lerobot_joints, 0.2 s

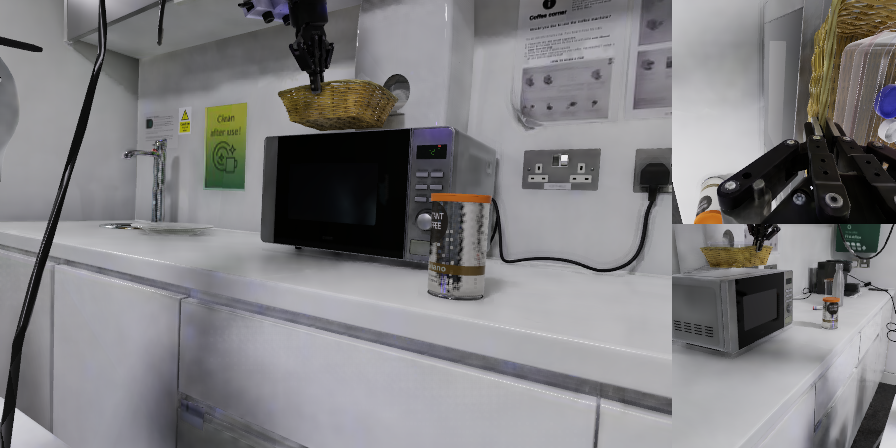R joints 0 1 8 -88 -2 106 96, 627 83 347, 30 1 -95, 95 3 30, 8. Camera -75 -448 116, 83 56 -5, 56 -83 5
{"j1.pos": 0.0, "j2.pos": 0.5, "j3.pos": 8.0, "j4.pos": -88.2, "j5.pos": -1.6, "j6.pos": 106.4, "j7.pos": 96.2, "grip.pos": 9}

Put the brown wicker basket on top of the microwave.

{"j1.pos": -0.6, "j2.pos": 1.7, "j3.pos": 7.4, "j4.pos": -88.6, "j5.pos": -1.9, "j6.pos": 108.6, "j7.pos": 96.6, "grip.pos": 0}
